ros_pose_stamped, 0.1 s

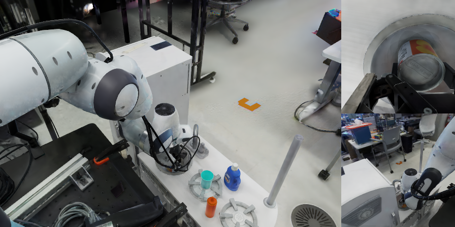R 589 228 3, 15 7 -99, -33 94 1, 65. Camera 161 -345 913, 44 61 -66, 81 -58 0
pose: {position: {x: 0.5888, y: 0.2280, z: 0.0030}, orientation: {x: -0.166, y: 0.983, z: 0.020, w: 0.081}}
gripper: {position: 0.0649}

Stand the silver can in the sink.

pose: {position: {x: 0.5940, y: 0.2306, z: -0.0045}, orientation: {x: -0.167, y: 0.983, z: 0.014, w: 0.081}}
gripper: {position: 0.0250}
